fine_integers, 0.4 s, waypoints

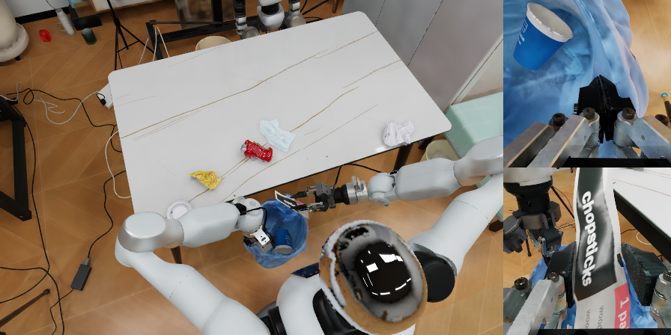R 378 -89 787, 30 88 -36, 94 -34 -6, 41. L 327 56 613, -5 -13 -99, -32 94 -11, 4. Camera -30 214 1936, 45 -16 -88, -34 -94 0
37795,-8915,78716,-17800,-11880,-11697,4077,32715,5604,61271,4877,-30211,1903,390

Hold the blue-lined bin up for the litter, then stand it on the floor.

36426,-7349,77862,-17008,-11874,-12121,0,33075,4199,62845,3906,-30274,1668,0
